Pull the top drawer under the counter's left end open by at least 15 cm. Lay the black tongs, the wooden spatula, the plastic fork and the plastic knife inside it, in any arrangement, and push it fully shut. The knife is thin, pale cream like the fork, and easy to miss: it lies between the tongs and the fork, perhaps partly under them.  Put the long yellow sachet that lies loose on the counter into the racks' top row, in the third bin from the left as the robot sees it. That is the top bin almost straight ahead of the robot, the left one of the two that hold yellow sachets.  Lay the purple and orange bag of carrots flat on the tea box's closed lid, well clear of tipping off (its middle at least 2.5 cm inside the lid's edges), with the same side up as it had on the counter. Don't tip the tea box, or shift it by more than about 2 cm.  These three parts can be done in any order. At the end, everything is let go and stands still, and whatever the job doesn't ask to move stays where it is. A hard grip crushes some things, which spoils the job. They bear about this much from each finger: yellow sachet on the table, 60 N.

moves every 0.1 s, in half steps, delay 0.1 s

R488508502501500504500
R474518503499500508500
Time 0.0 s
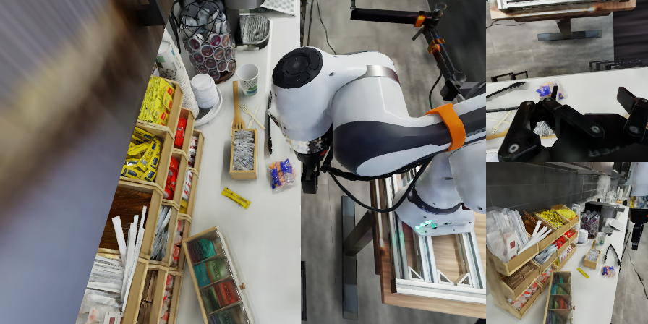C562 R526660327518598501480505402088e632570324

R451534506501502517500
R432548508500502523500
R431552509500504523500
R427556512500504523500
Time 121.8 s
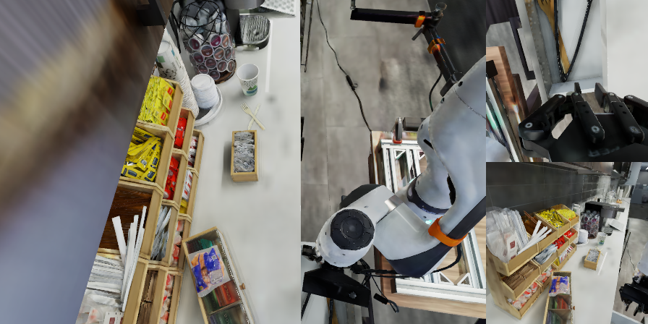C562 R533713284500600498403500523028e603567331

R477476597503482500500
R482480581503486500500
R479476583503486500500
R479476586503484500500
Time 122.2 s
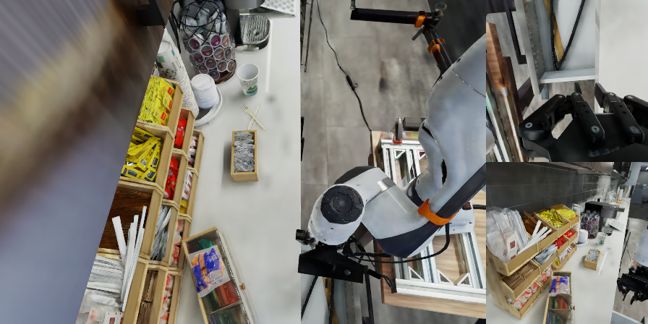C562 R529711295500600499401500517028e606567335

R474474600503480500500
R481476582503486500500
R477476584503486500500
R477474587504484499500
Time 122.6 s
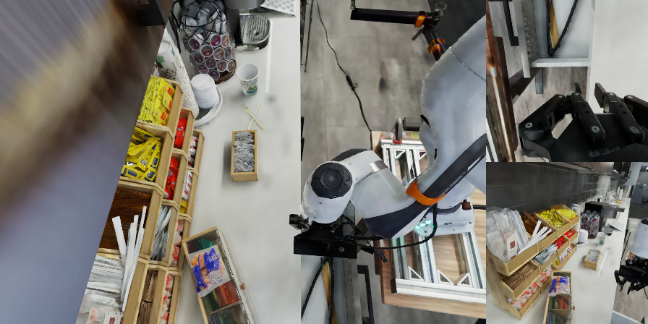C562 R526710305499600498400499510028e609568339

R471472599504482499500
R475474581504486499500
R473474585504486499500
R471474589504484499500
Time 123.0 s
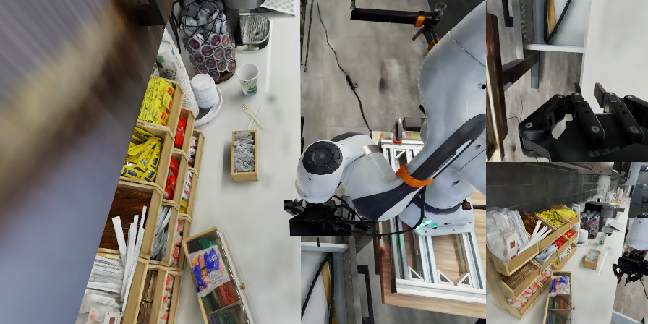C562 R523708316499600498400499503028e611568342

R467474603504482499500
R473478585504486499500
R474478590506486498500
R474480592506484498500
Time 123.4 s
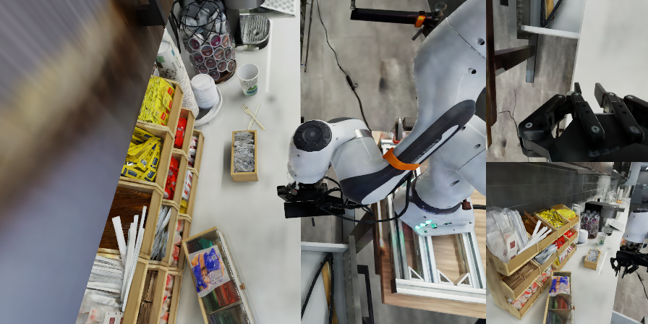C562 R519706326499600497400499496028e611568343

R468480604506480498500
R474484590506486498500
R472486594508486497500
R472488596508484497500
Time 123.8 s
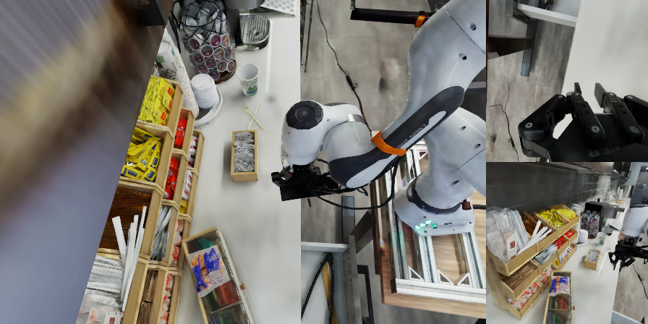C562 R515704336498600497401497488028e611569345

R468488607508482497500
R475490591508486494500
R474492592508486494500
R472492594505486493500
